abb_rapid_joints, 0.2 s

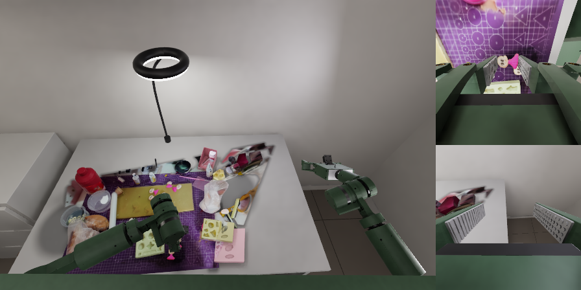R joints 112 -88 72 77 -9 -52 -157, 671 -429 174, 75 -2 -66, -2 -100 2, 85. L joints -98 -97 152 -83 -4 93 24, 378 149 36, 1 0 -100, -100 -7 -1, 39. Torso joints 344. Base. Camera 114 -2 905, 67 -1 -74, 0 -100 1
T_ROB_R: MoveAbsJ [111.6,-87.8,72.4,77.2,-9.3,-51.6,-157.4], vmax, fine, tool0;
T_ROB_R: g_MoveTo 85.2;
T_ROB_L: MoveAbsJ [-98.3,-97.3,151.8,-82.8,-3.5,93.0,23.8], vmax, fine, tool0;
T_ROB_L: g_MoveTo 39.2;
Set_torso [344.0];
Set_base [0.0,0.0,0.0];

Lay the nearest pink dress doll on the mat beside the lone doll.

T_ROB_L: MoveAbsJ [-95.8,-100.2,152.2,-82.4,0.3,94.2,26.7], vmax, fine, tool0;
T_ROB_L: g_MoveTo 35.8;
Set_base [-0.3,0.2,0.0];
